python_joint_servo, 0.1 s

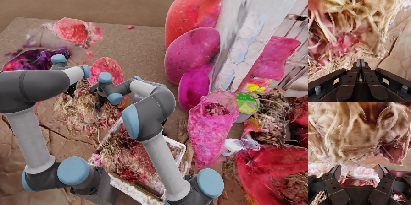R joints -141 -40 74 -129 -76 -28, 480 334 591, -8 24 -97, 92 -36 -17, 70. L joints -168 -58 97 -117 -88 116, 535 557 616, -21 -1 -98, -95 25 20, 1. Camera -171 -45 1630, 57 2 -82, 8 -100 3
right.servo_j([-2.463, -0.698, 1.292, -2.254, -1.326, -0.488])
right.gripper.move(0.070)
left.servo_j([-2.933, -1.010, 1.692, -2.044, -1.542, 2.024])
left.gripper.move(0.001)

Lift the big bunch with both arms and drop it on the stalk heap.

right.servo_j([-2.449, -0.664, 1.251, -2.287, -1.336, -0.483])
left.servo_j([-2.923, -0.982, 1.690, -2.082, -1.553, 2.047])
left.gripper.move(0.000)
